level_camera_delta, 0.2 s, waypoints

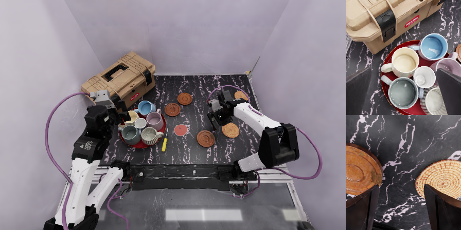R 254 785 387, -14 97 20, 88 3 48, 64. L -282 565 360, -15 36 92, 98 -5 18, 92. Camera 852, -2 86 51, 100 3 0

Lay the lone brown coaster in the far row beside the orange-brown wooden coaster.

R474513469496514496475 L500500500500500500500
